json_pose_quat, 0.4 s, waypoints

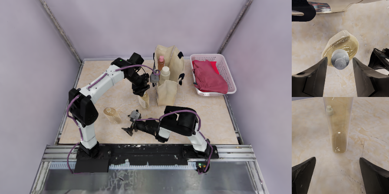R 171 124 61, 37 93 -8, 93 -37 -1, 85. L 323 20 176, 0 -51 -86, -100 -4 2, 45. Camera -111 -22 854, 50 3 -86, 0 -100 -3
{"right": {"position": [0.171, 0.124, 0.061], "rotation": [0.384, -0.610, -0.409, -0.559], "gripper": 0.085}, "left": {"position": [0.323, 0.020, 0.176], "rotation": [0.192, 0.696, -0.667, 0.184], "gripper": 0.045}}

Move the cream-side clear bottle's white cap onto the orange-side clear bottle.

{"left": {"position": [0.322, 0.020, 0.178], "rotation": [0.194, 0.696, -0.667, 0.183], "gripper": 0.000}}
